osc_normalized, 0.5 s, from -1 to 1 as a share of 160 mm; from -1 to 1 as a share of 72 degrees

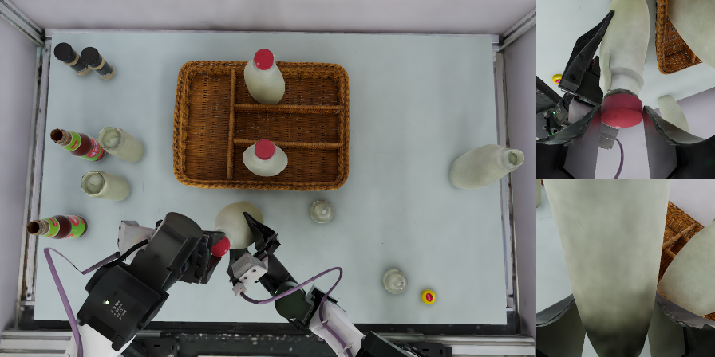R 299 65 116, 74 67 1, 63 -70 34, 45. L 261 97 253, 25 -18 -95, 94 -17 28, 37. Camera 302 1 1008, 11 0 -99, 1 -100 0

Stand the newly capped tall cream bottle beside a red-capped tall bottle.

[-0.001, -0.003, -0.001, 0.000, 0.000, 0.000, 0.31, 0.000, -0.001, -0.024, 0.000, 0.000, 0.000, 0.39]
